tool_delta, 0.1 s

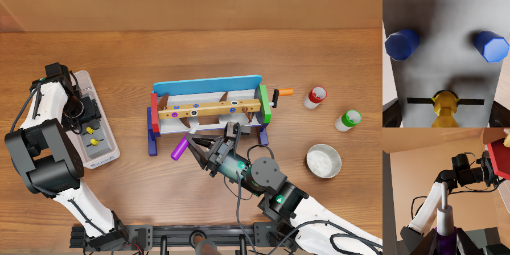R 3 619 188, -84 0 54, -8 99 -13, 18. L -342 862 326, 1 100 0, 91 -1 42, 72. Camera 917, 1 94 33, 100 -1 0

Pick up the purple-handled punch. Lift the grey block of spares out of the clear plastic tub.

R502502497500501502486 L500500500500500500486
